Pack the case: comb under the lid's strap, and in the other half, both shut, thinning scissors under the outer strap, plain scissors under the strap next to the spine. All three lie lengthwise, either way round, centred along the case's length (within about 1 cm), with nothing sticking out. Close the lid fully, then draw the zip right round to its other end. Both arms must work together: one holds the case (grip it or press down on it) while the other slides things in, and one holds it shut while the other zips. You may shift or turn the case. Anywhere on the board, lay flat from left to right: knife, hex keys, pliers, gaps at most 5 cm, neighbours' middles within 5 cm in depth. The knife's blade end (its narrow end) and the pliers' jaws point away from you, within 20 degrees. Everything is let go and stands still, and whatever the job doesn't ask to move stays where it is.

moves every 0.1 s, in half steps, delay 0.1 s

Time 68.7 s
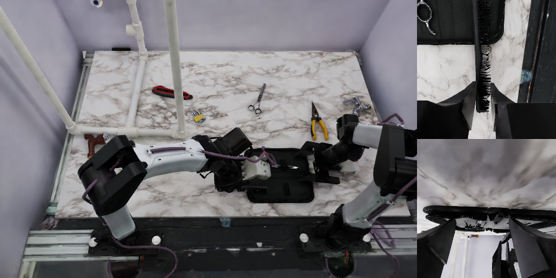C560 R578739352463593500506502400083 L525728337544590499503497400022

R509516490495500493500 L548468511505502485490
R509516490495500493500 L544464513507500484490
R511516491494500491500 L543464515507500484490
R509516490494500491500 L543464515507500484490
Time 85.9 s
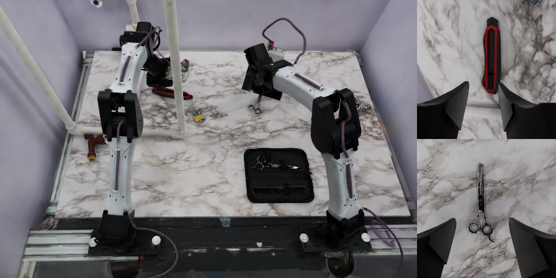C560 R557726423525575561593498464083 L469720434545587520478532408047

L495512483489498504500
L492510486491498504500
L493510488493498503500
L493510488493498503500
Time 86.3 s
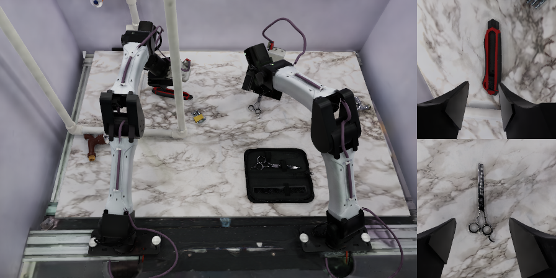C560 R557726423525575561593498464083 L470720434544588519478531408047

L493510488493498503500
L494508490494498502500
L496506495
L497504499
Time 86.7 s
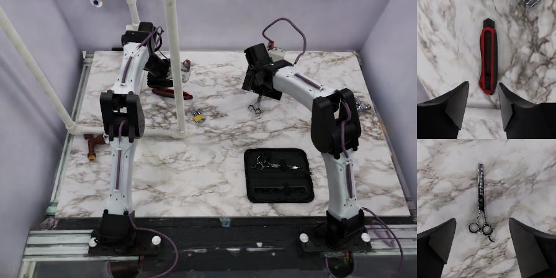C560 R557726423525575561593498464083 L469721432543589517478529407047

hold
hold
R502524510500500500494 L507526501498502501500
R504542520499500498494 L514544503498504501500
R503550523499498498488 L517552504
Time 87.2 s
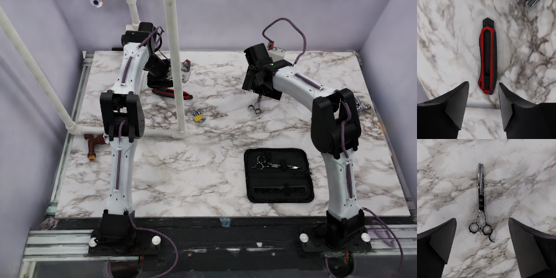C560 R557727423525575561593498464080 L469722432543589517478528406047

R500556522499498498488 L519556510
R502544521500498500488 L519546514504506500500
R502532521503498501488 L518536517506506500500
R503524518503498501488 L512528514506504500500
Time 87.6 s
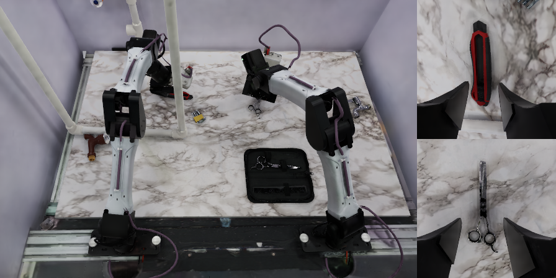C560 R556734425525576560594496465064 L470730432542590513477525406047

R503526514503498501488 L511526511506504500500
R504526509500498500488 L510524509506504500500
R504530505500498500488 L509518511506504500500
R507534501497500499488 L510506515508504499500
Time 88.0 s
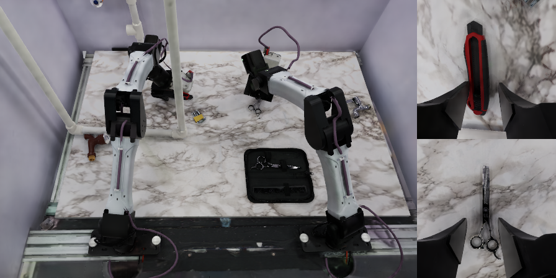C560 R556736427525574562594498465047 L471735432542590513477524406047

R508536499496500500488 L509506511508504499500
R508538499496500500491 L510514509506504500500
R507532497497500499495 L509514507506504500500
R507526497 L510504509506504500500
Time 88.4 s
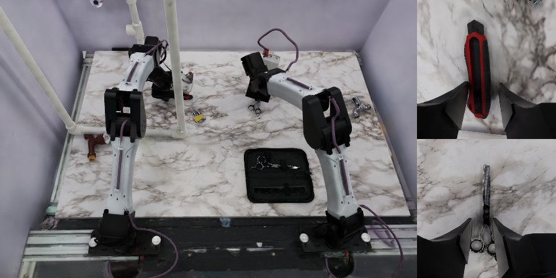C560 R556738427525574562594498465033 L471736432542590513477525406047

R507522497 L509504507506504500500
R506518500 L510504509506504500500
R506516500 L510504509506504500500
R507516497 L510504509506504500500
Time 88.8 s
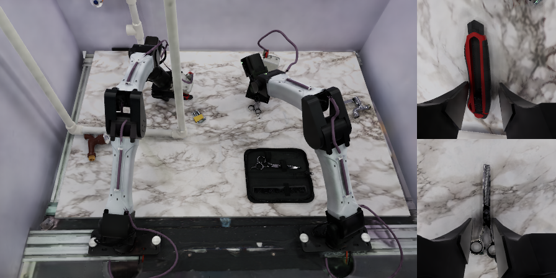C560 R556739427525574562594498465032 L471736432542590514477525406047

R507514495 L509504507506504500500
R505508496 L509504507506504500500
L510504509506504500500
L510504509504504500500
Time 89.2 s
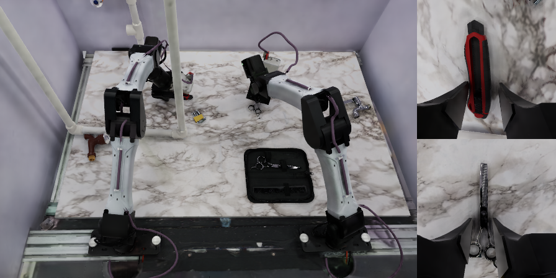C560 R557741427525574562594497465032 L471736432542589514477526406047

L510504509504504500500
L509504507
L505504502
L499504498
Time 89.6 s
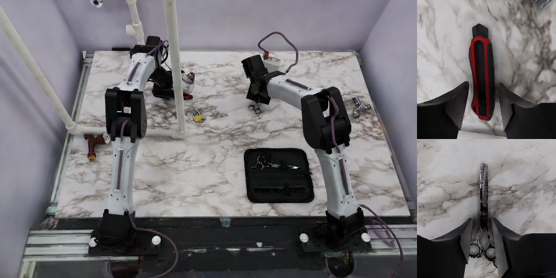C560 R557741427525574562594497465032 L472736433543589516476528407047

L496506495
L496504495
L496504495
L496504495
L497504497
L497504497
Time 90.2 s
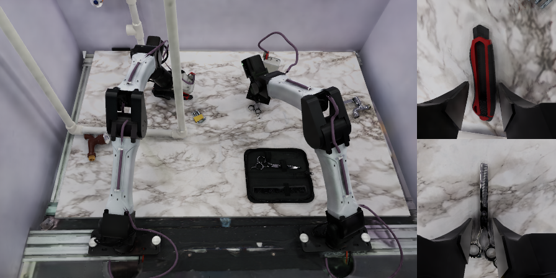C560 R557741427525574562594497465032 L472736434543589516475529407047

L497504497
L497504497
R499504498 L497506497497498499492
R499506498 L497510497497498499492
R499506498 L497508497497498499484
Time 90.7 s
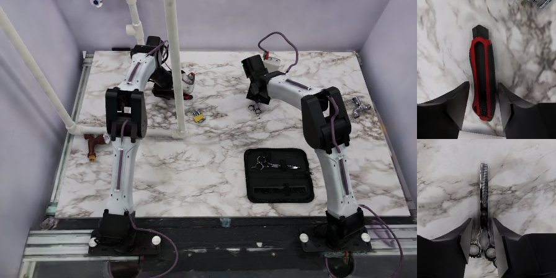C560 R557741427525574562594497465032 L472736433543589516475528407042

R499506498 L497508497497498499484
R499506498 L497506499497498499484
R499506498 L497506499499498498484
R499506498 L497506499499498498492
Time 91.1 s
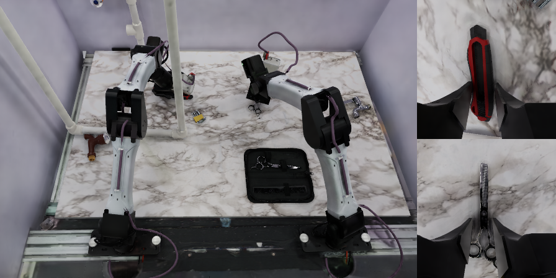C560 R557741427525574562594497465032 L472736433543589516475528407036

R499506498 L497506499497498499492
R499506498 L499506498497498499492
R499506498 L499506498
R499504498 L499506498
R499506498 L501506497
R499506498 L501506497
R499504498 L501504497
R499504498 L501506497
R499504498 L501506497
R499504498 L501504497
R499504498 L501506497
R499504498 L501506497
R499504498 L501504497
R499504498 L501504497
R500502500500500500494 L499494498500500500504
R500500500500500500494 L497484497
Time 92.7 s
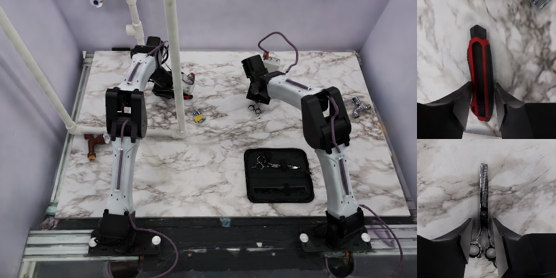C560 R557741427525574562594497465032 L472736433543589516475528407036

R500500500500500500488 L491462495
R497500499500500500488 L486440493
R497500499500500500488 L480420487500498500500
R496500500500500500490 L472402479500494500500
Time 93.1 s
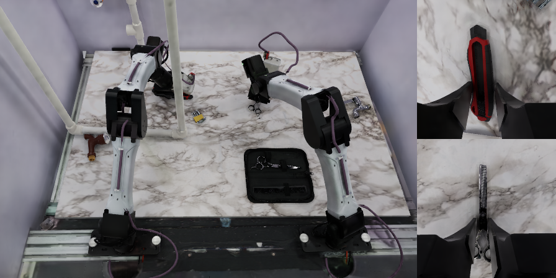C560 R558741427526574562594497465017 L472736433543589515475527407036

R496500500501500502491 L465396471502478499500
R496500500501500502493 L462388466504464499500
R495500498501500502494 L456386455506450500500
R496500500500500500495 L454380467513444501500
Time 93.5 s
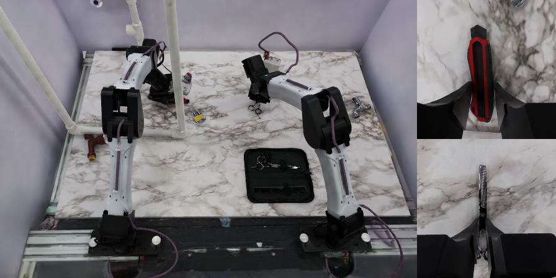C560 R558741427526574562594497465011 L468736425542590508484516403036

R496500500500500500495 L453380485522442502500
R497500499500500500504 L453378495527440502500
L451382496527438502500
L449386492525438503500
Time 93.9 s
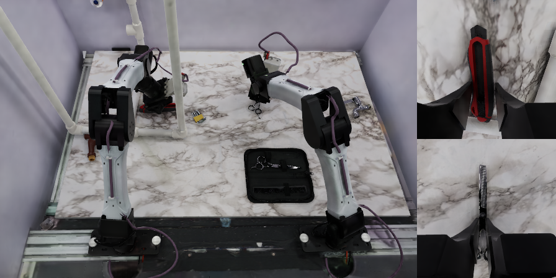C560 R558741427526574562594497465011 L463732414538592512511509401036

L451390492525438503500
L452392489525438503500
L455398484527438502500
L458400480527438502500
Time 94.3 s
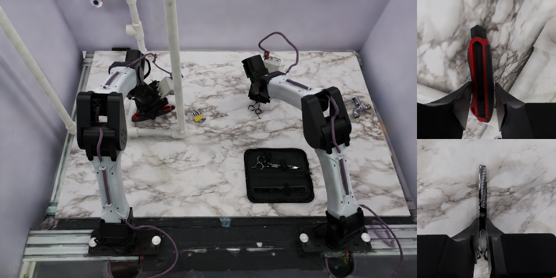C560 R558741427526574562594497465011 L457729406532593520538507408036

L465406471527436502500
L471410466527436504500
L479416459528436506500
L485420457528436506500
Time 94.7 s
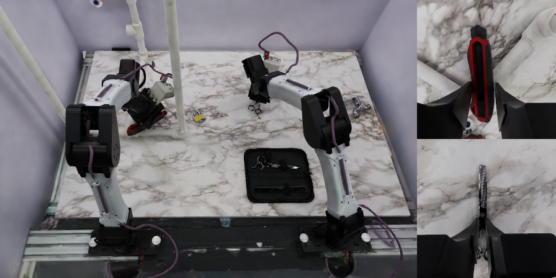C560 R558741427526574562594497465011 L453727394524594526563505422036

L489424457530436505500
L492428458530438505500
L491432456530436505500
L491436456528436506500
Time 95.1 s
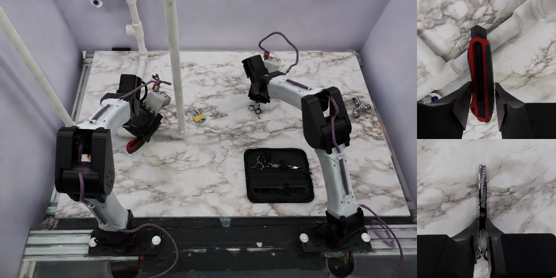C560 R558741427526574562593497465011 L452725380513594531582507443036

L493442455528438510500
L496450452527440513500
L494452468526450511500
L492460464525452514500
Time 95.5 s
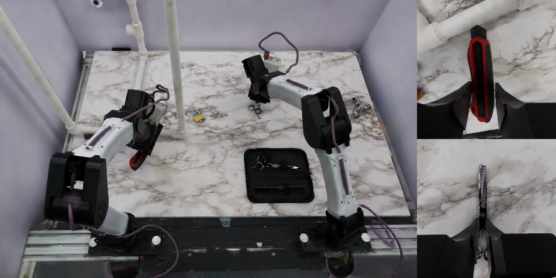C560 R558741427526574562593497465011 L454725367502594534593511465036

L492466458522452517500
L493472451520456518500
L494480447518454519500
L489484451518452519500
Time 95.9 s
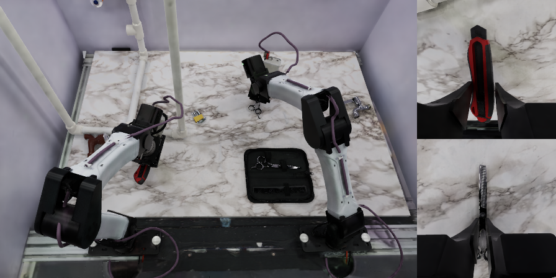C560 R558741427526574562593497465011 L455726357490594533597517481036

L487480468518458517500
L485490489520470511500
L483496507523478508500
L484498515522486506500
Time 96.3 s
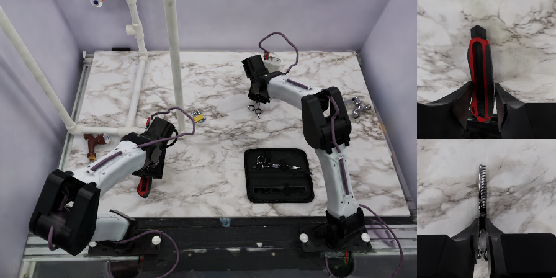C560 R558741427526574562593497465011 L456730348479594528597523495036

L492494529524492506500
L498488542527496504500
L498488544526498505500
L499486539526500505500
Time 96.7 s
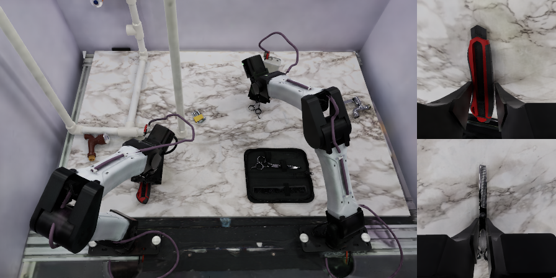C560 R558741427526574562593497465011 L454735346477593527597524499036

L499486539523500504500
L500486537523500504500
L500486537520500503500
L500490537520500503500
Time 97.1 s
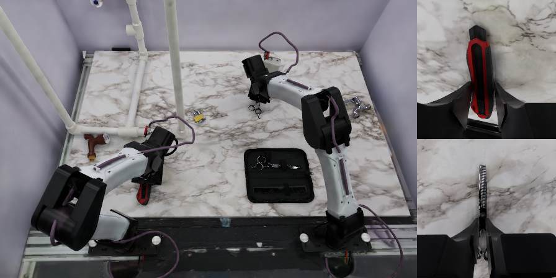C560 R558741427526574562593497465011 L454737346476593529597525500036

L499492535520500503500
L499490535520500503500
L499490535520500503500
L501490534520500503500
L501490534520500503500
L501490534520500503500
L501490534520498501500
L501490534520498501500
L501490534520498501500
L501490534520498501500
L501490534520498501500
L501490534520498501500
L501490534520498501500
L501490534520498501500
L501490534520498501517
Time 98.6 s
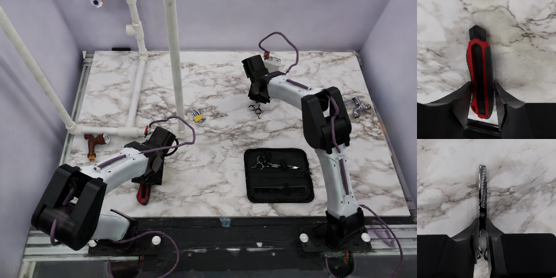C560 R558741427526574562593497465011 L454737346476593529597525499036

L501490534520498501517
L501490534520498501515
L510492537520500496500
L513492538521500494500
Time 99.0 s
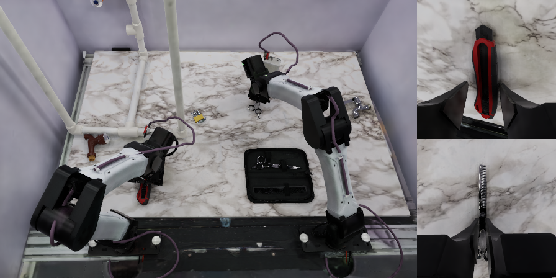C560 R558741427526574562593497465011 L452736346473592529596529500050

L512492536521500494500
L512492536521500494500
R499490498 L512484536519500494500
R500482496 L512476536519500494500
R499460487 L512454536519500494500
R500440483 L512432536519500494500
R503420471 L525410535523506493500
R505402464 L536390537526512494500
R507394463503484503500 L562392535533524491500
R506388467509468505500 L577404531535534490500
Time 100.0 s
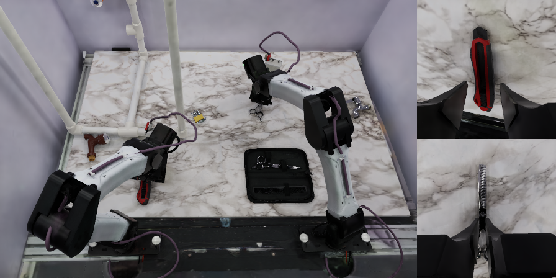C560 R559740422527578557593493465011 L456730347477592532597526497052

R501394487513470506500 L559426524529526492500
R504398494517462504500 L563430528533526491500
R509404501519456505500 L574430533536528488500
R513418501519464503500 L566430536536526488500
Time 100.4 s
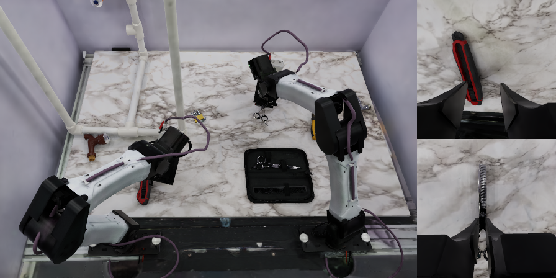C560 R560735414517582555598494480011 L465727346485591539596523482052

R517412504521460504500 L579430541540528482500
R513406510525456507500 L588432547541530479500
R508412510524460506500 L576434545540526482500
R511412506524458506500 L588438542539532480500
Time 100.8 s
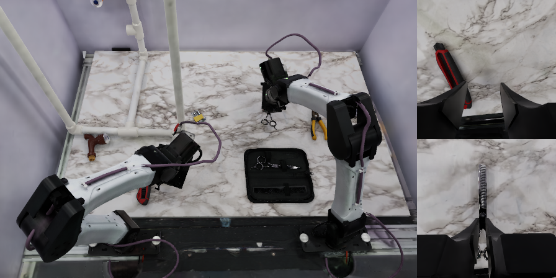C560 R564733408506585553600495497011 L475725346496589546593520469052

R511414506524454506500 L592442541540532477500
R509424505524460506500 L580444537537528479500
R512424502523456504500 L587450534534532478500
R513426499523454504500 L593450532533534476500
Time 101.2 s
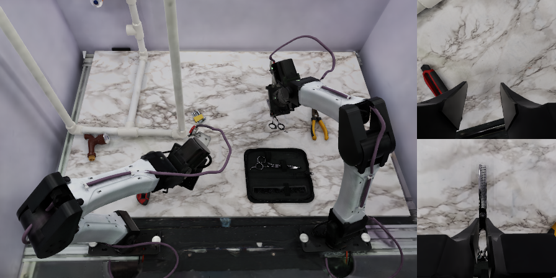C560 R567731403494586550599498516011 L487723347511583554588517456052

R510430504525460503500 L585452528530530479500
R513430499525456503500 L595450526531534475500
R516432496523452504500 L603444530531536470500
R513436499523458504500 L591444528530530473500
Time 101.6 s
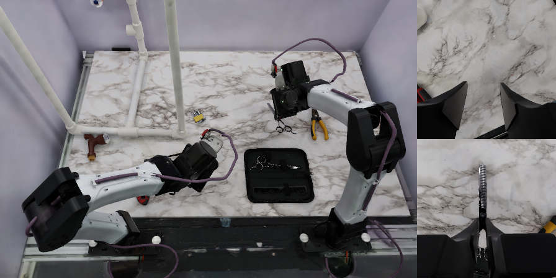C560 R570730400484587547595500532011 L496724347523580555582514445052

R515438494522456502500 L601442526530534468500
R516442485520452501500 L609438525531536466500
R514446486520458501500 L597438526529532469500
R517448482517454500500 L604436523528534467500
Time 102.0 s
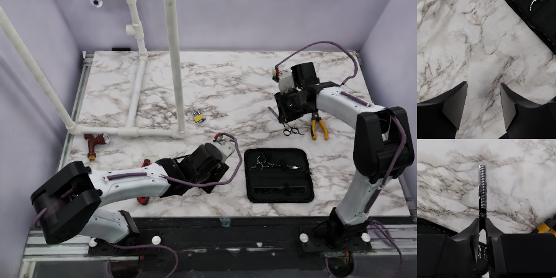C560 R573728396474586543587502549011 L506725347537576553574511433052

R520448479517452500500 L611430524528536463500
R515450483517456500500 L602430523527532465500
R516452476517454500500 L610430522527536461500
R517454472517450500500 L619426521528538458500
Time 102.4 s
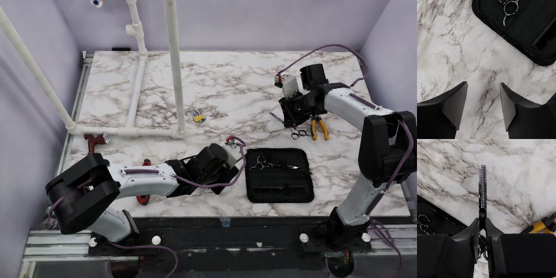C560 R576727392467587537577503563011 L516727348550572548564507423052

R514456477517456500500 L610422522527532459500
R517458474517452500500 L617424522528534456500
R520460468517448500500 L626420523528538452500
R514462477517456500500 L614414525527532455500
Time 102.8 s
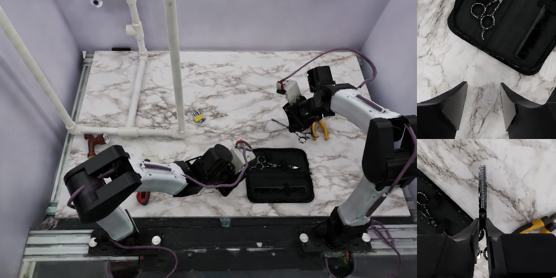C560 R579726387460587528562503578011 L527732347564567538551501414052

R518464469517452500500 L613410528527530455500
R508464484518464501500 L593392534528520458500
R513468473515456500500 L599392538530520456500
R518472469515450500500 L581398534528514463500
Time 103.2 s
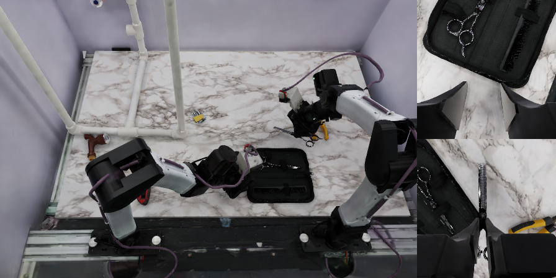C560 R581726383457588521550503587011 L534734345572562531541497409052

R522476459515442500500 L568402535525510466500
R526482453515438500500 L555402534525506471500
R524482452515438500500 L552398537526502472500
R514480466515450500500 L549400536526502472500
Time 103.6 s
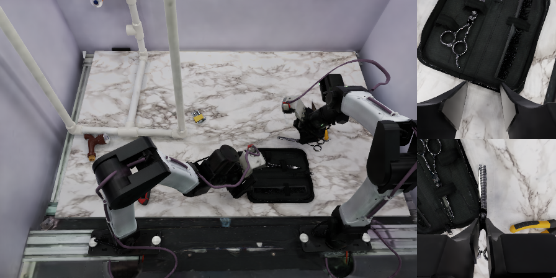C560 R585728378454588510529504596011 L537734345576559528537496407052

R507482474517456500500 L547402537524500475500
R503484480517462500500 L539410534523500476500
R503486480514466498500 L527430524517500482500
R503484486514472498500 L512456514511498489500
